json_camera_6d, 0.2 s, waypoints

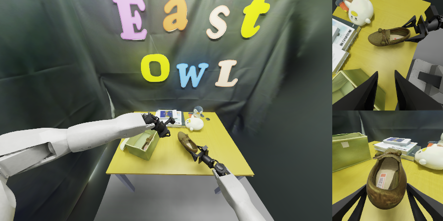R 230 317 754, -54 -32 78, 83 -32 45, 78. L 13 165 665, 52 52 68, 37 58 -73, 34. Base. Camera 847, 0 -79 -61
{"right": {"position": [0.230, 0.317, 0.754], "rotation": [-0.110, -0.892, -0.439, 0.835, -0.322, 0.446], "gripper": 0.078}, "left": {"position": [0.013, 0.165, 0.665], "rotation": [0.771, -0.628, -0.109, 0.369, 0.580, -0.726], "gripper": 0.034}, "base": [0.000, 0.000, 0.000]}

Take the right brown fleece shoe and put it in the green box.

{"right": {"position": [0.227, 0.310, 0.753], "rotation": [-0.125, -0.884, -0.450, 0.782, -0.367, 0.504], "gripper": 0.037}, "left": {"position": [0.039, 0.186, 0.664], "rotation": [0.803, -0.577, -0.149, 0.283, 0.590, -0.756], "gripper": 0.034}, "base": [0.000, 0.000, 0.000]}
